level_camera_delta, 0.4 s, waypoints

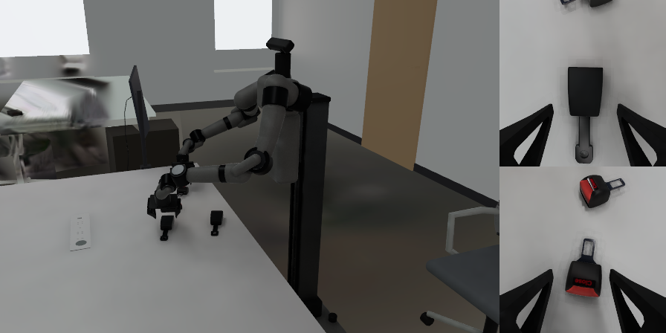R -309 766 1886, 6 73 -68, -100 0 -8, 68. L -325 762 1535, -3 89 44, 100 0 8, 76. Base. Camera 821, 0 34 94, 100 0 0

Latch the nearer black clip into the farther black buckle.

R492504519473500498509 L500500501501499500501 B500500500
